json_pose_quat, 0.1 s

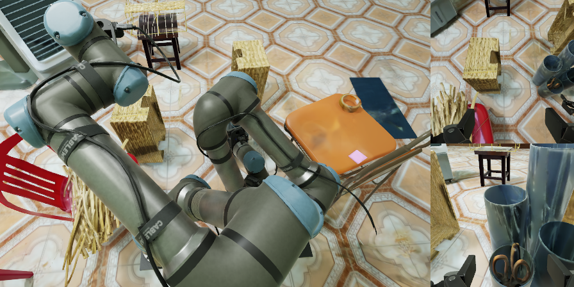R 492 -52 348, 84 25 -48, 29 -96 1, 88. L 377 278 801, 51 1 -86, 1 -100 -1, 88. Camera -189 47 1292, 55 -4 -83, -7 -100 0
{"right": {"position": [0.492, -0.052, 0.348], "rotation": [0.070, -0.849, -0.131, -0.507], "gripper": 0.088}, "left": {"position": [0.377, 0.278, 0.801], "rotation": [0.006, -0.964, -0.003, -0.264], "gripper": 0.088}}

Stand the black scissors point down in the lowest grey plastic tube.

{"done": true}
